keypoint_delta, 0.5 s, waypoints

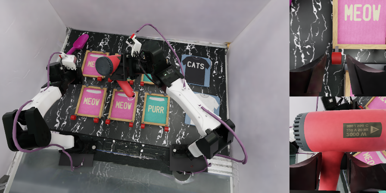R -112 553 269, -93 31 17, 35 78 51, 54. L -389 795 377, 7 68 73, 99 1 -10, 48. Camera 856, 1 95 30, 100 -1 0

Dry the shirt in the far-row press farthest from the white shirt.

R501502500507517512494487491 L500500500469499504531500498
